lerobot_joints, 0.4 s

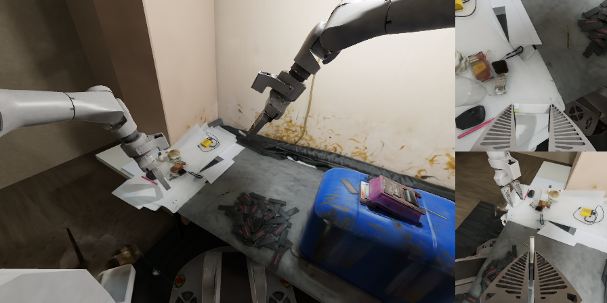R joints 35 -37 -123 -82 72 -34 50, 353 -55 305, 14 48 -86, 97 -23 2, 7. L joints -3 56 102 -80 -45 46 -47, 344 289 90, 15 -23 -96, -83 -56 0, 68. Base. Camera -235 24 615, 84 0 -54, 0 -100 0
{"right_j1.pos": 35.2, "right_j2.pos": -37.0, "right_j3.pos": -122.8, "right_j4.pos": -82.1, "right_j5.pos": 71.9, "right_j6.pos": -34.1, "right_j7.pos": 50.0, "right_grip.pos": 6, "left_j1.pos": -3.5, "left_j2.pos": 55.6, "left_j3.pos": 102.5, "left_j4.pos": -80.3, "left_j5.pos": -44.6, "left_j6.pos": 46.4, "left_j7.pos": -47.3, "left_grip.pos": 56, "forward.pos": 0.0, "left.pos": 0.0, "turn_left.pos": 0.0}

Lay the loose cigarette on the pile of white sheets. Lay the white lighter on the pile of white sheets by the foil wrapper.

{"right_j1.pos": 25.3, "right_j2.pos": -29.1, "right_j3.pos": -114.8, "right_j4.pos": -79.1, "right_j5.pos": 77.5, "right_j6.pos": -39.8, "right_j7.pos": 37.6, "right_grip.pos": 7, "left_j1.pos": 3.4, "left_j2.pos": 53.0, "left_j3.pos": 98.6, "left_j4.pos": -73.6, "left_j5.pos": -42.5, "left_j6.pos": 44.4, "left_j7.pos": -46.5, "left_grip.pos": 54, "forward.pos": -0.1, "left.pos": 0.0, "turn_left.pos": 0.0}
